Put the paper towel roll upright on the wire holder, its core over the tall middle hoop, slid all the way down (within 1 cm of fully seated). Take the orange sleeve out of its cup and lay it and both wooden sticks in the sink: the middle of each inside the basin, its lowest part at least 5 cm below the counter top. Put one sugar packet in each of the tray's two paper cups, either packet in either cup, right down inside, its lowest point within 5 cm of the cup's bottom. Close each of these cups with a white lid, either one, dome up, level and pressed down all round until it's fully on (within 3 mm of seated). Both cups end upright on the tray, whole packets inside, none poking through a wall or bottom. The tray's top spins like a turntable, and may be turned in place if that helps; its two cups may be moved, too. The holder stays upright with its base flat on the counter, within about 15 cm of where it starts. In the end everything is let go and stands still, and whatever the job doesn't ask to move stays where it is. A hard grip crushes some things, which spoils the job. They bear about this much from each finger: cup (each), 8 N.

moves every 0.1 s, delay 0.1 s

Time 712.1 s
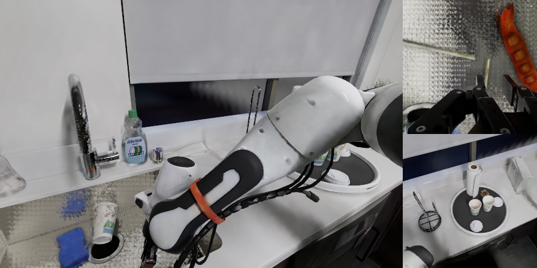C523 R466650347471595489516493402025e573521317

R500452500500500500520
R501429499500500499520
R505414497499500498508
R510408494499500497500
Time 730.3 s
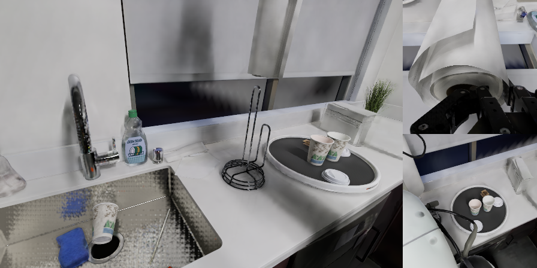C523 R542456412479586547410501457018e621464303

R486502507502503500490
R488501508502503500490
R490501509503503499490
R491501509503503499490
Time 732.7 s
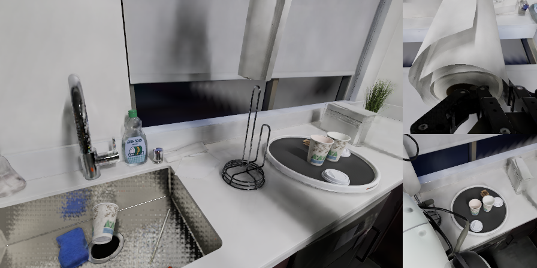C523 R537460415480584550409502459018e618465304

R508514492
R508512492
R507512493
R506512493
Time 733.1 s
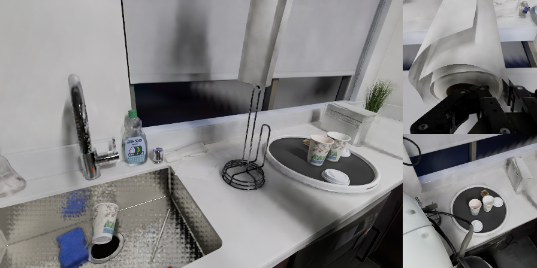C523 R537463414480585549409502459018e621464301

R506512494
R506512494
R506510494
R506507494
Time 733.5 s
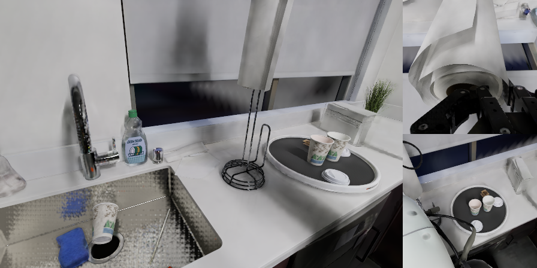C523 R537466414480585549409502459018e622463300

R505504494
R505502495
R505501495
R504501495
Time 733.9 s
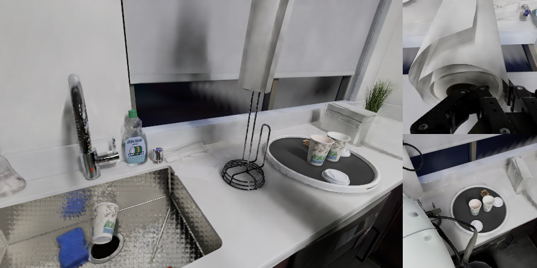C523 R538467414480585549409502459018e623462299

R504501496
R503501496
R501500497
hold
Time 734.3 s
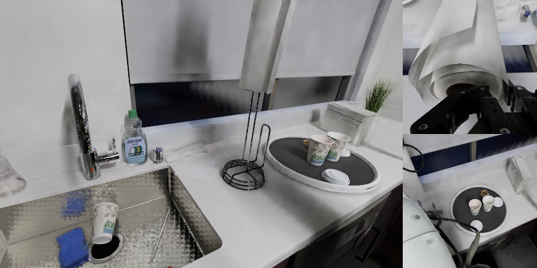C523 R539467413480585549409502459018e624462298

hold
R498500501
R498500501
R498500501
R498500501
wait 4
R499515501
R499530501
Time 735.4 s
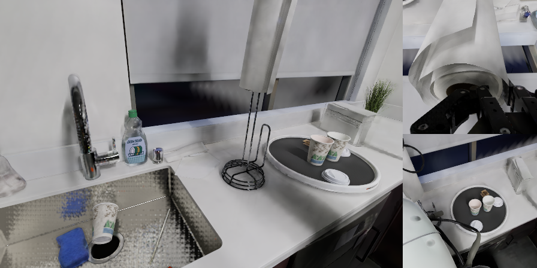C523 R539468412480585549409502459018e625462297

R500544500
R503536498
R506537494
R508536492
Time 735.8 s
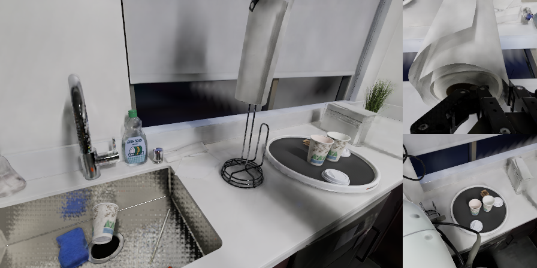C523 R536480414480585549409502460018e626461296

R509540492
R509531492
R509534492
R509536493
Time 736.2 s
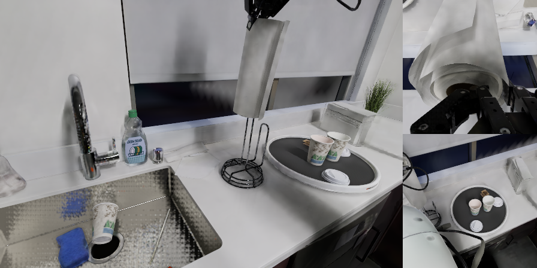C523 R536491414480585549409502459018e628460294

R509541494
R509531494
R510532495
R511534495
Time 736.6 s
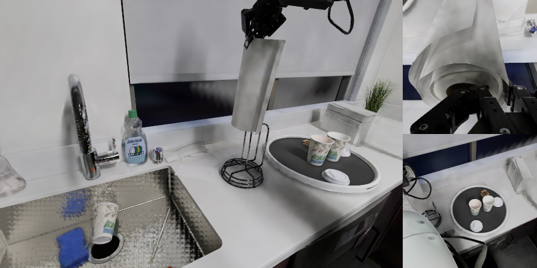C523 R536502413480585549409502459018e629460293

R511539496
R511529497
R511531497
R511532498
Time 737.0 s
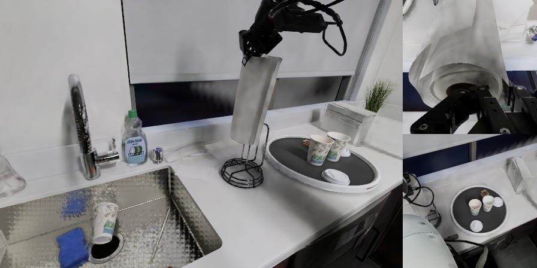C523 R536515412480585549409502459018e630459292

R511535498
R511529499
R510526500
R509521501
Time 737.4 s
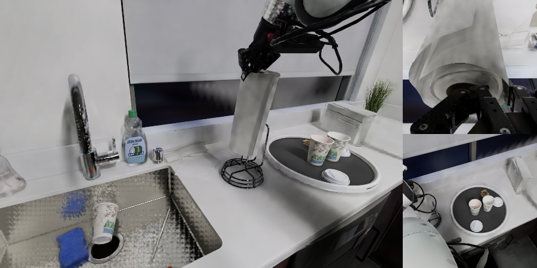C523 R536525412480585549409502458018e630459292

R508519502
R507517502
R507515503
R506513504
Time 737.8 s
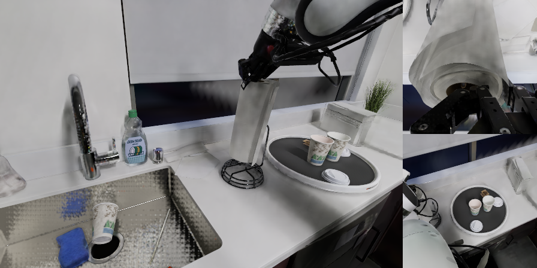C523 R537531411480585549409502458018e630459292

R506511505
R505510506
R505510507
R504511507
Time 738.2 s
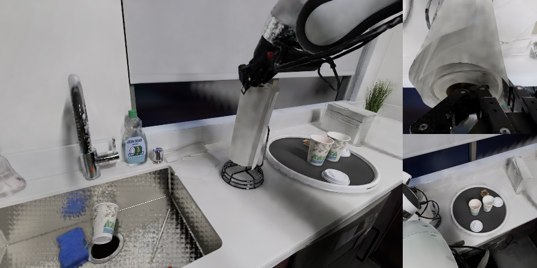C523 R537534410479585549409502458018e630459293

R504508507
R504506507
R505503507
R505501508
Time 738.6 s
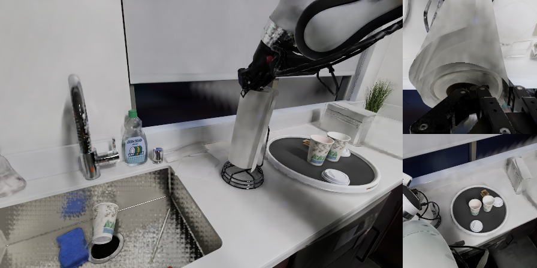C523 R537536410480585549409502458018e629460293

R505500508
R505500508
R504500507
R502500505
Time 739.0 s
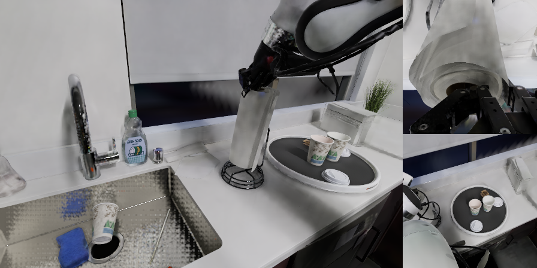C523 R539536411480585549409502459018e629460293

R500500503
R499500502
R498499501
R498499501
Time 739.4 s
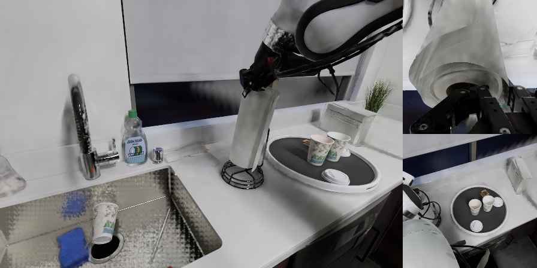C523 R539536412480585549409502460018e629460293

R498498501
R498499501
hold
hold
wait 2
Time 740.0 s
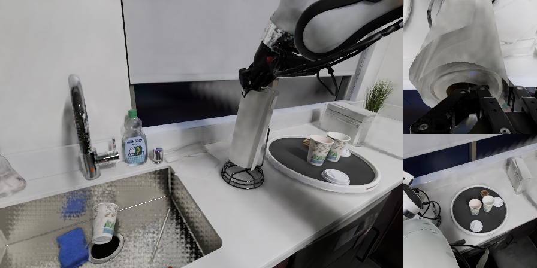C523 R538536412480585549409502460018e629460294

R500500499500500500514
R500500499500500500511
R500500499500500500511
R500500499500500500505
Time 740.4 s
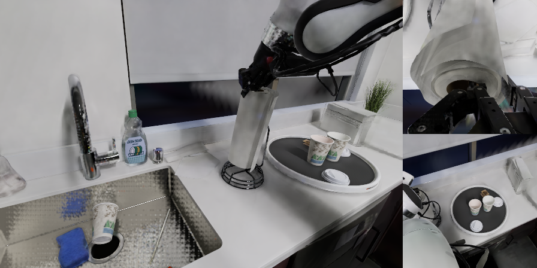C523 R538536412480585549409502459027e629460294

hold
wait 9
R501484499
R501468499
R501453499
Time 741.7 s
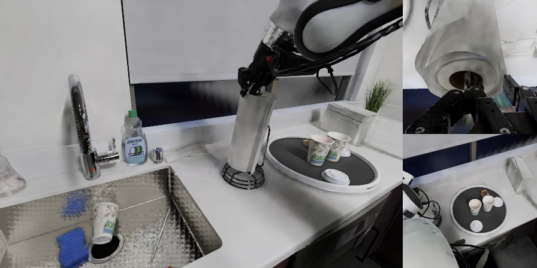C523 R538535413480584550409502460029e629460294

R502442497
R502454494
R502471493
R501488492497497500500
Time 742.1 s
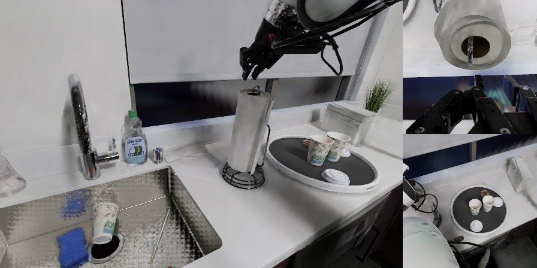C523 R538520414481583552408503462029e630459292

R500497492497497500500
R500499493497497500500
R500498493497497500500
R500498494498497500500
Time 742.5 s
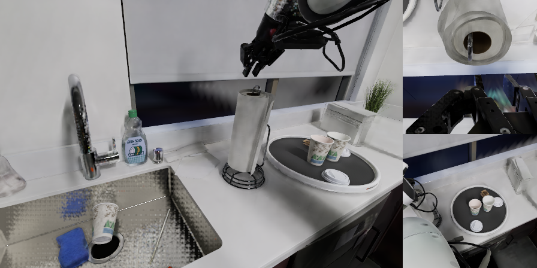C523 R538520413481584551408502461029e631459292

R501496496
R501496497
R501497498
R501498499
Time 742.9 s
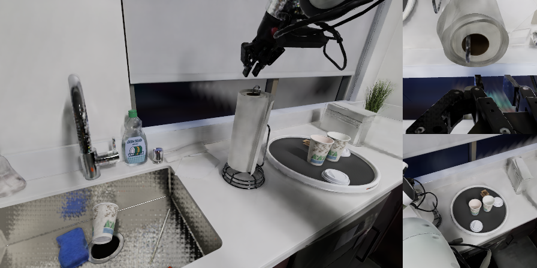C523 R538520412480585549409502459029e631459291

hold
hold
hold
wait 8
R512502508500500500533
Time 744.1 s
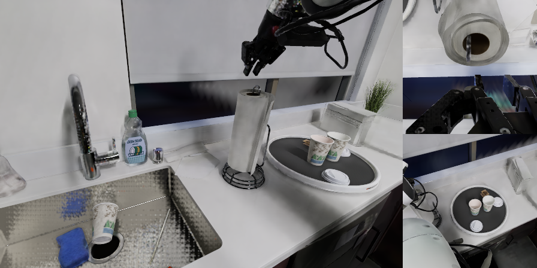C523 R539519412480585549409502459029e631459291

R525502516500500500533
R536501523500500500532
R532500521501500500521
R532500521501500501509
